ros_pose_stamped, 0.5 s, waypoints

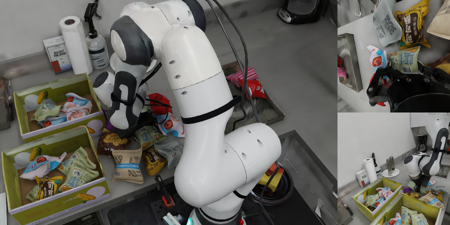R 464 37 28, -15 -38 -91, 5 92 -39, 81. Camera -301 267 1103, 59 -25 -76, -40 -92 -1
pose: {position: {x: 0.4641, y: 0.0365, z: 0.0280}, orientation: {x: -0.039, y: -0.978, z: 0.195, w: 0.070}}
gripper: {position: 0.0806}

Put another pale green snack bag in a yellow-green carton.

pose: {position: {x: 0.4658, y: 0.0359, z: 0.0285}, orientation: {x: -0.039, y: -0.978, z: 0.194, w: 0.069}}
gripper: {position: 0.0867}
